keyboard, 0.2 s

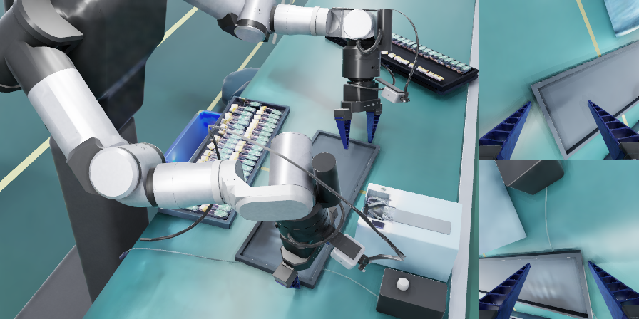R 140 788 690, 29 94 20, -58 34 -74, 103. L 293 790 1079, 6 88 -47, -70 -30 -65, 103. Camera 819, 0 62 79, 100 0 0

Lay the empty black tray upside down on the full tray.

R> d1 r2 L> r3 s2
